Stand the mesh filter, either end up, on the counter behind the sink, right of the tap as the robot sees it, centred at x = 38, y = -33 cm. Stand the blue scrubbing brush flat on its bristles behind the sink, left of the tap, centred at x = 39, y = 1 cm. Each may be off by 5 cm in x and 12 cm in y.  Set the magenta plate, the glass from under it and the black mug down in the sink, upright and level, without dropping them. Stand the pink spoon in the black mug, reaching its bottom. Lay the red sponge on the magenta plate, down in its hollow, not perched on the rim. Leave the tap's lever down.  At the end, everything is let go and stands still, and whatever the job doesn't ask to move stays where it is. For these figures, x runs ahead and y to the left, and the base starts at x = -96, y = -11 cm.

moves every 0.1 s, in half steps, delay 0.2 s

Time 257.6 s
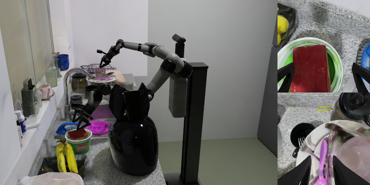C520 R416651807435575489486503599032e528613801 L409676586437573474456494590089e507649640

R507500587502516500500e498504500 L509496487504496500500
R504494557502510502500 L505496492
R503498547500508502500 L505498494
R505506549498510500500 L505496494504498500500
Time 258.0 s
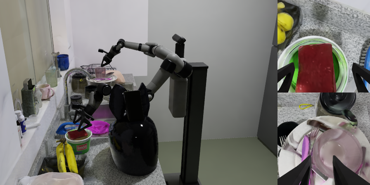C520 R417650818434575494492501600032e529613801 L410676584438574473454493589089e507649640

R506504559500512500500 L505498492
R504498543500508500500 L505496492
R501494534502506502500 L502496496
R499494526 L502498498
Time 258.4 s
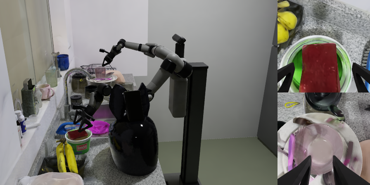C520 R419652828434575497499503600032e528614801 L411676582439574473453493588089e507649639

R500496522500504502500 L502500500
R500494522 L502498500504500500500
R500494522502504500500 L502498498
R500494522
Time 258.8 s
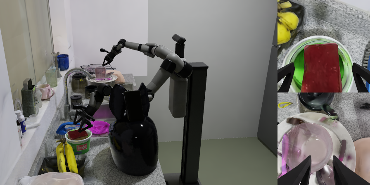C520 R419653831434575498501503600032e527614801 L412676582439574473453493588089e507649639

R500494520500504502500 L502498500
R502496520 L500498500504498500500
R501496514
R499494510 L500496502
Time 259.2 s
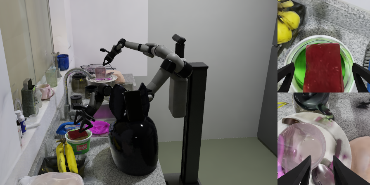C520 R419653834435576499502503600032e526614800 L412676581439574473452493587089e507649638

R497492508 L498494504
R497492508 L498496504
R497492508 L498496504
R497492510 L498496502
R499494508
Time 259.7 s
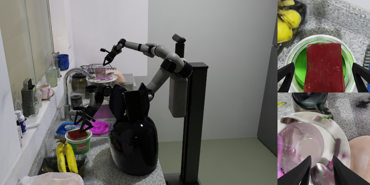C520 R419653835435576499503503600032e526614800 L412677581439575473452491587089e507648638

R500496502
hold
hold
R490504497 L500510500500500498500
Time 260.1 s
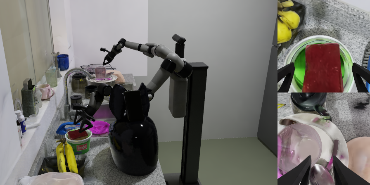C520 R419652836434575500503503600032e525614800 L412676581439575474452491587089e507648639

R482512496 L500522500503498494500
R475524493 L500536500503496492500
R469528491 L496538500503494494500
R471526491 L492534501
R473520491 L492530501
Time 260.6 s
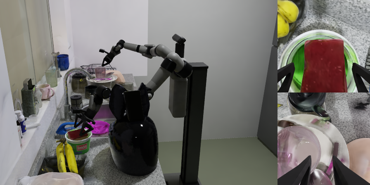C520 R416656836434575501504502600032e522616798 L412682581442578475450491586089e506646639

R476518496 L494526499
R478518496 L496526498
R482514494 L496520500
R488510495 L498516500
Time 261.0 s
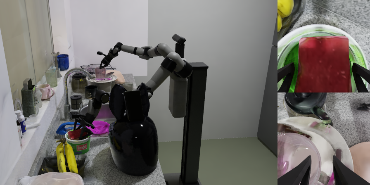C520 R411661836434575501504502600032e516618793 L411689581443578475449491586089e505645639

R494502497 L502510498
L504506496
R500498500500500500467 L504506496498500498466
R502500500500502500467 L504506496498500498466
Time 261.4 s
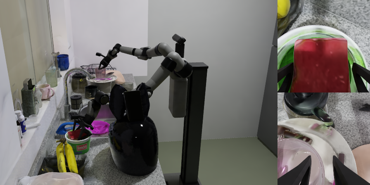C520 R409663835434575500503503600032e514618791 L410690582442578475449491586089e505644639

R502500500500500500482 L504506498500500498479
R502502500500500498490 L504506498500500498491
R502504502500502498490 L502504500500500500491
R504502504500502498490 L502502498500500500491
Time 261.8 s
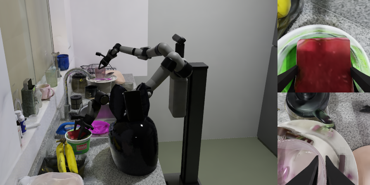C520 R409662834433574500503503600010e514618791 L410690581443578474449491586066e505644639

hold
hold
R502492500 L504490498
R500484500 L504480498
R501466494 L506458503
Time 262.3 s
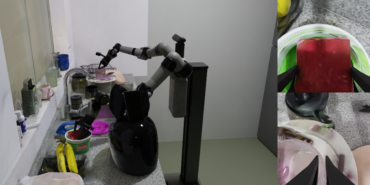C520 R409662835433575500503503600010e514617791 L410690581443578474449491586066e505644639

R501450492 L503440508498504500490
R497432474500492502490 L491432525494514503490
R492416459501486506490 L486442543492522503490
R490422455499484506490 L488464543492520503490
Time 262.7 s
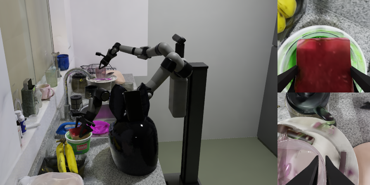C520 R410659833436577500503502600010e514616791 L411681583442578475452493587066e506647639

R494444463500488504490 L493482529494516501490
R497460470500492502490 L494486523496514500490
R497466472498492504490 L492482519496512502490
R496468478498492504490 L492478515496508504490
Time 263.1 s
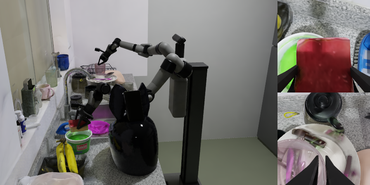C520 R409650826435576495495502600010e516613793 L409677590439576479463496593066e508650638

R500472484 L495484514498506502490
R498474482500494502490 L495488514498508500490
R496470481500494504490 L492484515498508502490
R497472486 L493482513498508502490
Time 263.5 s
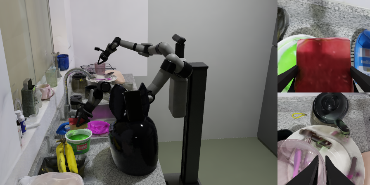C520 R409648822435576492491502600010e517612794 L409676593438576480467499595066e508651637

R498470482498494502490 L492484515498508502490
R497474486 L495486512
R497476492 L497488508
R496480498 L497490506
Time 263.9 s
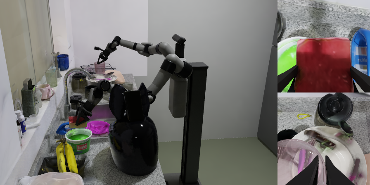C520 R409646820436576490488503599010e518611794 L408674595437575481472501596066e509651636

R498484498 L496492504
R498484498 L496490504
R498482496 L496490504
R498484496 L498492504
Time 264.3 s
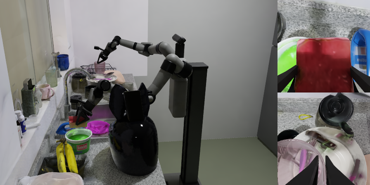C520 R409646819436576490488503599010e518610794 L408674596437575481472501596066e509651636

R498488498 L498494502
R498492500 L498494502
R500494500 L500496500
L500496500
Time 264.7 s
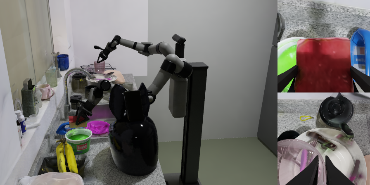C520 R408644819435576490487503599010e518610794 L408674596437575481472500596066e509651636

L500496500
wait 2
R500502496 L504502519500504502490
R499502490502498500490 L510508537500508502490
R500504480 L517520556502514502490
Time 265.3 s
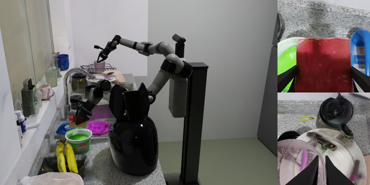C520 R409644819435575489487503599010e518610794 L408673596436575482473501596066e510652636

R500504478500496500490 L524532563502514500490
R502506480500494500490 L526532565500516500490
R501504488 L516520538500510500490
R499504486 L516520538502508500490
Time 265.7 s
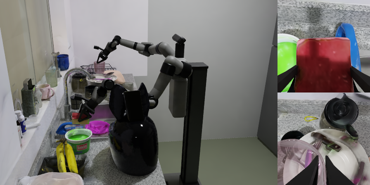C520 R409645815435575488484503599010e519611795 L411675610432573489484500599066e514660638

R500504482500498500490 L521520548500510502490
R499504474500494502490 L523524569500516502490
R501504486 L520524542502510498490
R501504490500498500490 L518520538500510500490
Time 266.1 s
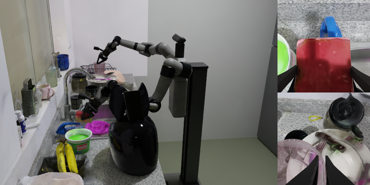C520 R409645811436575485481503598010e520612795 L414678621430571495493500600066e519666639

R500502484502498500490 L521518552500512502490
R498502476500496500490 L521522570500516502490
R500502484 L516522540500508500490
R501504486500496500490 L514520540500508500490
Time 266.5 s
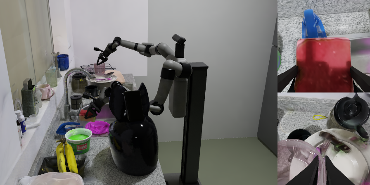C520 R409646808436575485480503598010e521612796 L417680630429571500501500600066e523671640

R500506478 L517518552500512502490
R500506476500496500490 L519522568500516502490
R499504486 L515520536500508500490
R499502488502496500490 L509520533498506500490
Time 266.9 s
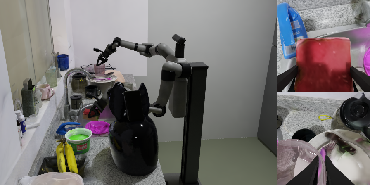C520 R409647804437575482477503597010e521613797 L421685644430570509512499599066e528675642

R500502482 L509520549498510500490
R501506474500494500490 L512528565498514500490e514506499
R500506484 L507518531498506500490e511502495
R501506486 L503520528496504500490
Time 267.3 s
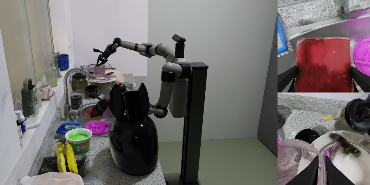C520 R409648801437575481474503597010e521613797 L422688653431571515519499598066e530677643

R502506480500496500490 L502528542494506497490
R499506474500494500490 L506538563496512496490
R499504486 L503524534
R500504482500496500490 L499520530498504498490
